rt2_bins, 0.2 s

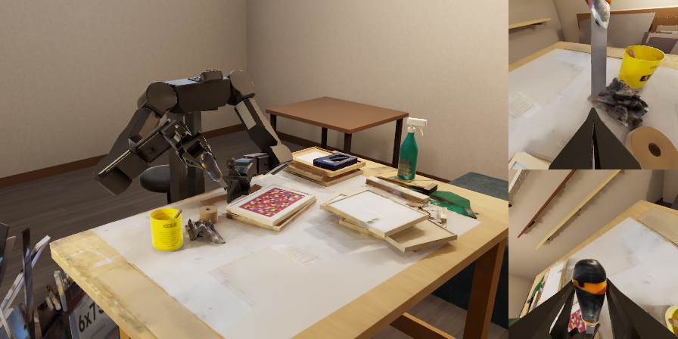R 471 -310 295, 92 7 -38, -17 -80 -57, 44. L 427 -192 114, 46 -80 -39, -88 -47 -8, 0. Camera 1662 -1186 806, -70 63 -34, 67 74 0

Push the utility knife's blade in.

0 128 128 128 128 128 128 255 128 128 127 128 128 128 255
